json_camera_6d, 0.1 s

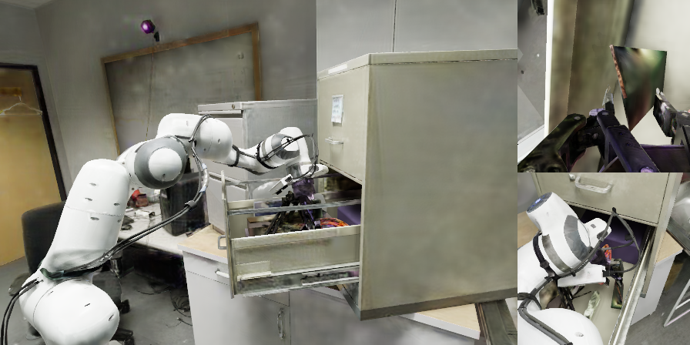R 177 185 880, 21 95 -24, -23 28 93, 44. Camera 659, -5 -97 -23
{"arm": {"position": [0.177, 0.185, 0.880], "rotation": [-0.951, 0.138, -0.277, -0.230, 0.282, 0.931], "gripper": 0.044}}

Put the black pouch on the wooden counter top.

{"arm": {"position": [0.181, 0.219, 0.872], "rotation": [-0.951, 0.165, -0.260, -0.210, 0.271, 0.939], "gripper": 0.044}}
